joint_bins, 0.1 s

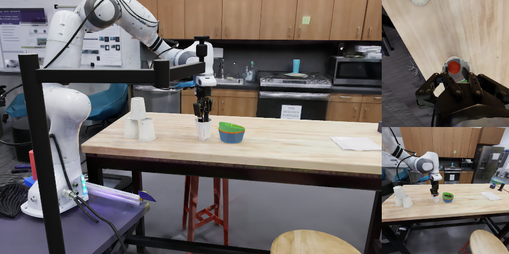R joints -8 15 -26 -114 7 129 60, 505 -324 89, -1 -2 -100, 99 -14 0, 47. Camera -766 -809 481, 88 38 -29, 40 -92 0

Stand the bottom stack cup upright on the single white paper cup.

127 128 129 128 128 128 128 164
